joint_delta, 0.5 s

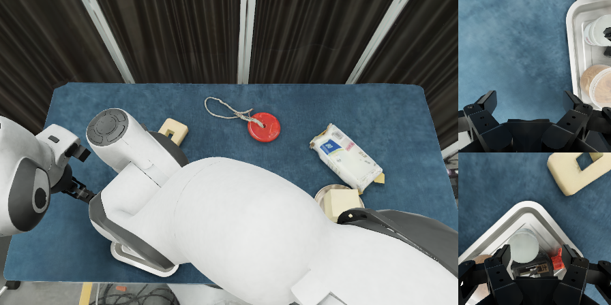R joints 36 27 10 -115 -9 142 -24, 425 187 93, 2 0 -100, 53 -85 2, 66. L joints 7 -8 9 -156 4 150 -5, 386 361 134, 1 2 -100, -46 -89 -2, 85. Camera 208 -16 859, 37 3 -93, 4 -100 -1

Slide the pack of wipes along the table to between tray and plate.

R426406513363532537395499 L454616454596457506435501
